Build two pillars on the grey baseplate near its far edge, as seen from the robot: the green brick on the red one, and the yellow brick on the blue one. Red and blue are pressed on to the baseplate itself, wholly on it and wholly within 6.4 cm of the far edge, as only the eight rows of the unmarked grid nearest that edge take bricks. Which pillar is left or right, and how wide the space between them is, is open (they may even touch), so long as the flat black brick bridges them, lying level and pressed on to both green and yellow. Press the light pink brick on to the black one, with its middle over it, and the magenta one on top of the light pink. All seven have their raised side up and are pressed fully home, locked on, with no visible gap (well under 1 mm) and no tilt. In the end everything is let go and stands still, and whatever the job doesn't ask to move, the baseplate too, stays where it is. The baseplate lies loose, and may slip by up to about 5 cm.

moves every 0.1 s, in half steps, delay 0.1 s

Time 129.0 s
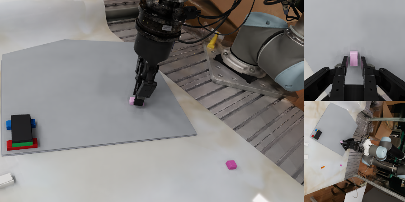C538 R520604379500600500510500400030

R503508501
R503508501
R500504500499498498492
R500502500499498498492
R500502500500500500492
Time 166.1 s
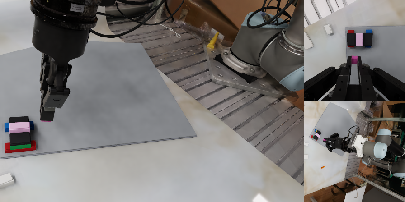C538 R479591341492599486535490407014

R487502500
R487504500498500501490
R488506499
R484506499
R489508501
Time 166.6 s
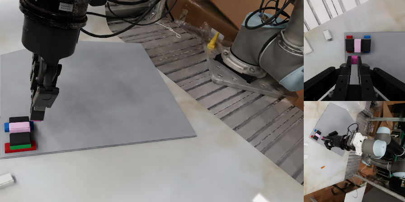C538 R476592341491599485535489407014

R487506500498498501490
R490506498
R490506498
R494506501
R491504500
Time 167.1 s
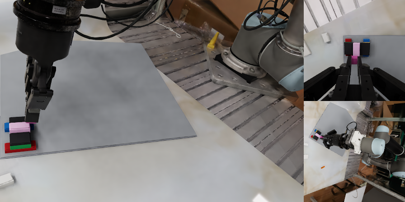C538 R474593341491598485536489407014

R491502500
R493504499
R493502499
R493502499
R493502499
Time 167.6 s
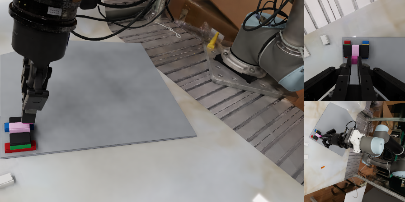C538 R472594341491598485536489407014

R494502501498500501490
R494504501
R494504501
R496502500
R496504500
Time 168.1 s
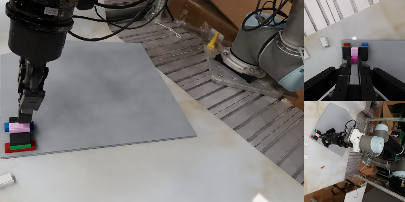C538 R471595341491598484536489407014

R494502501
R496502500
R496500500
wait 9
R499504498
R499508498
R499510498
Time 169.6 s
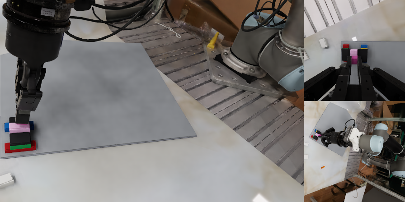C538 R470595340491598484536488407014

R500510500
R503510501
R502508499
R504506498
R503504496
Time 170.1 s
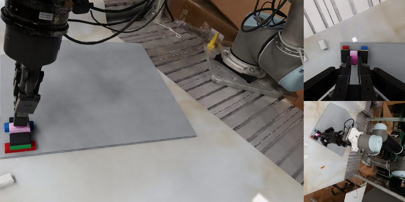C538 R469596340490598484536488407014

R503504496
R502504495
R504504495503500501490
R504504495
R505504497504500500490
R504504498
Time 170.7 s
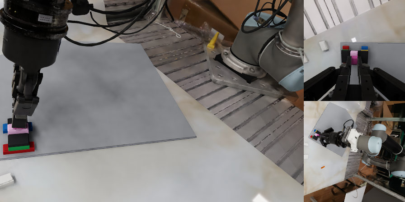C538 R469597339489598485536490407014

R504504498
R502504499
R501504497
R501504497503500496490
R504506498507500496490
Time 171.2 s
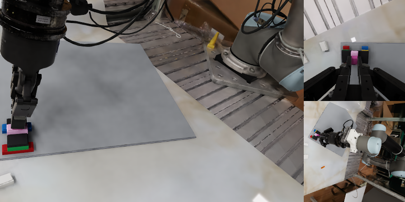C538 R469597339490598486536490407014

R506506499512498493490
R506506499516498492490
R504508500518498486490
R505508502518500486490
R505510502512500489490
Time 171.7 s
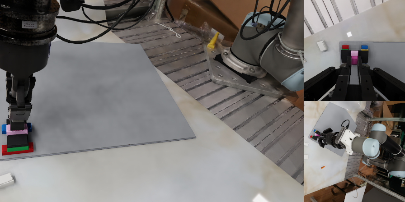C538 R469597338496600496536497407014

R506510503508500494490
R506508503
R506508503
R506508503
R506508503
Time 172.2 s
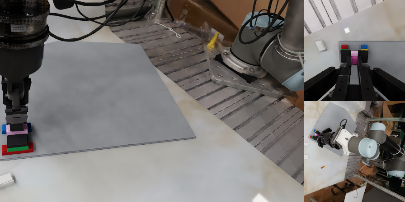C538 R469597338499600500536500407014

R506508503
R506508503
R506508503
R506508503
R506508503
R506510503
R506510503
R506510503
R506510503
R506510503
R506508503
R506504503
R503498501
R500494500
R499494498
R499498498
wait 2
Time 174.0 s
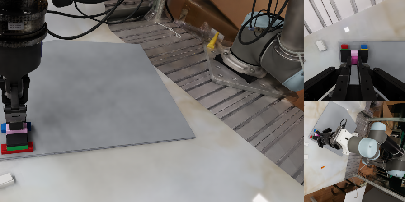C538 R469596338500600500536500407014

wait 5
R501500502
R504502503
R504504503
R504504503
R504502503
R504502503
R504504503
R504506503
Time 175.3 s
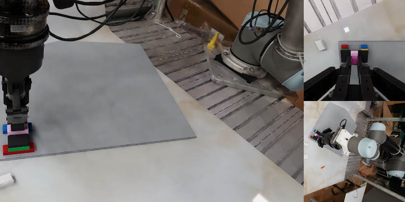C538 R469597338500600500536500407014

R504506503
R504508503
R504508503
R504506503
R504506503
R504506503
R504506503
R504506503
R504506503
R504506503
R504504503499500498514
R504502503499500498514
R506478503499500498514
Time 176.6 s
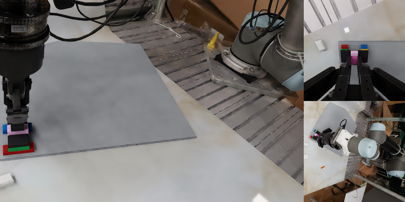C538 R469597338500600500536500407018

R507452505500500500507
R519426519
R533420532
R540426542
R539436540
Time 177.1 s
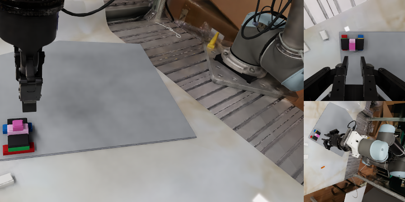C538 R474585342500600500536500407028

R525464525
R510484511
hold
hold
hold
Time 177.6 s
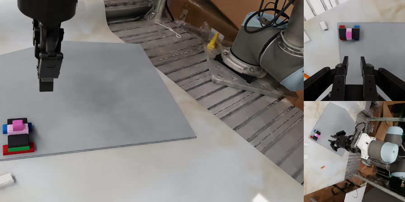C538 R478578346500600500536500407028

hold
hold
hold
hold
hold
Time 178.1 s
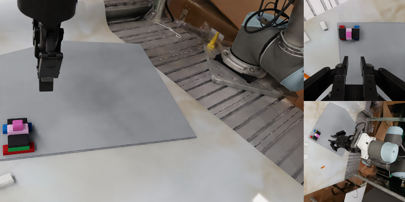C538 R478578346500600500536500407028

hold
hold
hold
hold
hold
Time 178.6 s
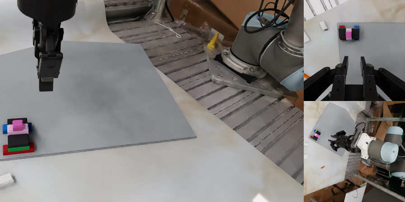C538 R478578346500600500536500407028

done
